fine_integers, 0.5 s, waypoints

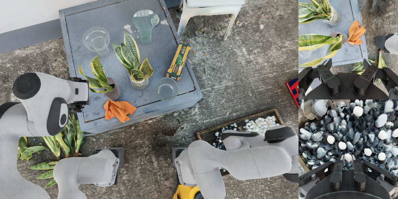R 95 -652 83, 1 0 -100, -100 7 -1, 20. L 325 278 721, 20 2 -98, -98 -1 -20, 85. Camera 127 -37 1394, 26 2 -97, -1 -100 -2
9542,-65226,8334,-21417,22928,-71,2003,32534,27773,72060,-21185,20907,-1922,8494

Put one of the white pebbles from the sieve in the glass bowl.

15319,-60301,19871,-21405,22929,-14,19,32533,27769,72059,-21185,20908,-1922,8496
